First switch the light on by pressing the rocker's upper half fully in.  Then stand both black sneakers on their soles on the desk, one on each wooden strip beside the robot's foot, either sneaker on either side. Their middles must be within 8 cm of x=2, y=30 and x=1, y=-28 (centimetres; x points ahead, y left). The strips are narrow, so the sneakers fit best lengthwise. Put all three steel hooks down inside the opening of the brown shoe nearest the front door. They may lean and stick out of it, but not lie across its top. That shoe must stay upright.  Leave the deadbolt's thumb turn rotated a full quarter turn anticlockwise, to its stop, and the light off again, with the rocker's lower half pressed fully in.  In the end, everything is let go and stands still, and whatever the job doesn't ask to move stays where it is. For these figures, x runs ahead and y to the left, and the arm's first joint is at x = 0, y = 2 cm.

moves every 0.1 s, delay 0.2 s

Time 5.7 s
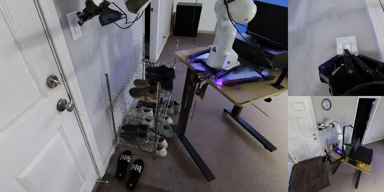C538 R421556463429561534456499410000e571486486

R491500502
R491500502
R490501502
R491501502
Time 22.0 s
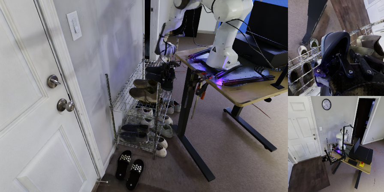C538 R547710560493580441439450439029e575547568

hold
R500500500500500500471
R500500500500500500471
R500500500500500500474
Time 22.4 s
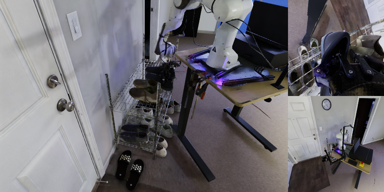C538 R547710560493580441439450439028e575547568

R500500500500500500484
R501501501500500500494
R502501501500500500495
R502501501500500500495
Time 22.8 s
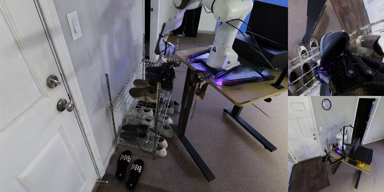C538 R546709560493580441439449439006e574546568

R502501501
R502501501
R502501501
R502501501
R502501501
R502501501
R502501501
R502501501
R501501501
R502501501
R502501501
R501501501
R501492501
R501483501
R493468511
R484452519
R474439525
R468431527
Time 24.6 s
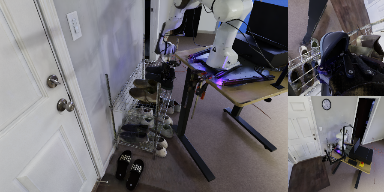C538 R547708562493581441439450439006e575545568

R467428525
R468429523
R469429514498495500495
R470428506498490500495
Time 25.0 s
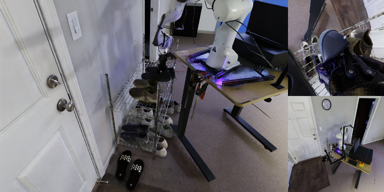C538 R539693573492581442439450438006e575535567

R477433487498483500495
R483439471498477500495
R490445458498474500495
R495448451498472500495
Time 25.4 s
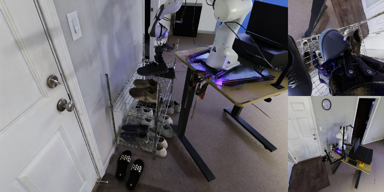C538 R531676577498581442446450432005e574524563

R501444449498471501495
R505439450498471501495
R510429453498471502495
R515422455498471502495
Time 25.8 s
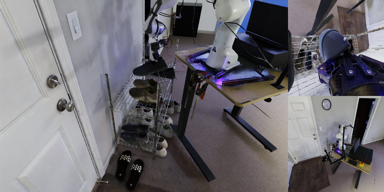C538 R528665566515581443465451420005e570515556

R514436466498479502495
R518432468498480502495
R522428468498479502495
R527421466498476501495
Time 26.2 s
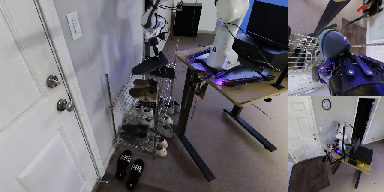C538 R530650556529581448487450414005e571503547

R521436472499482501495
R523432472499481501495
R534433476499480502495
R546430478499479501495
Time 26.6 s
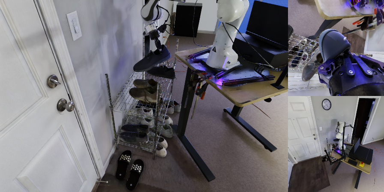C538 R535633550538580454503449414005e577490538

R553441486499483502495
R556453493499487502495
R557464498499490502495
R546475499499493502495
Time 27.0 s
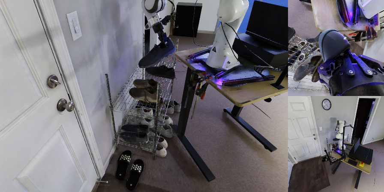C538 R544618547546580461517449416005e585480530

R545482503499495502495
R544487506499496502495
R547490510500497502495
R538492508500497502495
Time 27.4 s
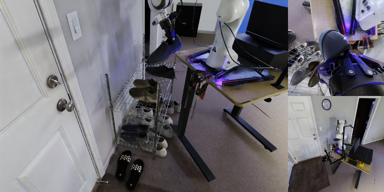C538 R558613549548579463522448417005e593474524

R538494509500498503495
R539494510500497503495
R543495512501497504495
R535495509501498504495
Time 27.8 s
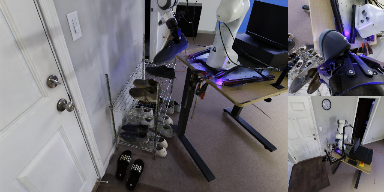C538 R570612552550578463521447418005e598472523

R536495509501498504495
R538494510501498504495
R542495513501498503495
R534495510501498504495
